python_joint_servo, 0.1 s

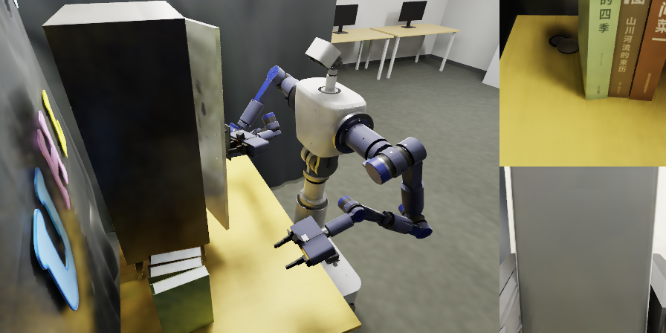R joints -51 98 23 -116 -38 68 51, 459 86 496, 88 45 16, 45 -89 0, 31. L joints 113 90 -75 -138 21 47 -14, 379 428 272, 94 -1 -34, -1 -100 1, 82. Camera 707 1007 1071, -28 -78 -56, -94 34 0
right.servo_j([-0.882, 1.703, 0.395, -2.017, -0.670, 1.179, 0.891])
right.gripper.move(0.031)
left.servo_j([1.978, 1.574, -1.302, -2.415, 0.360, 0.818, -0.238])
left.gripper.move(0.082)

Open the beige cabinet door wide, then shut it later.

right.servo_j([-0.880, 1.664, 0.393, -2.074, -0.624, 1.168, 0.879])
right.gripper.move(0.000)
